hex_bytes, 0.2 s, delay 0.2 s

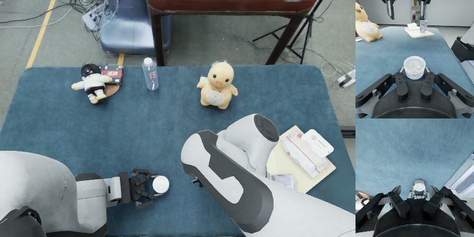R 46 711 134, -43 90 -8, 21 1 -98, 85. L -73 826 85, 86 48 17, 20 0 -98, 54. Camera 851, 0 92 39, 100 0 0

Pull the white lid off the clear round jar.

77780F8758008008000058017FA804800800800D4E
